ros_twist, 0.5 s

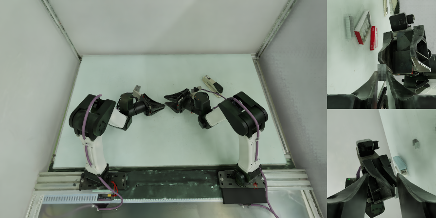R 376 13 86, 61 76 -23, -27 -7 -96, 41. L 349 46 72, 50 -83 -24, 7 -24 97, 11. Camera -104 35 867, 48 0 -88, -1 -100 -1

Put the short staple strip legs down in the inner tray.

right_twist: {linear: {x: 0.001, y: 0.001, z: -0.002}, angular: {x: 0.01, y: 0.01, z: -0.03}}
right_gripper: {position: 0.042}
left_twist: {linear: {x: 0.008, y: 0.007, z: 0.001}, angular: {x: -0.31, y: 0.40, z: 0.31}}
left_gripper: {position: 0.007}
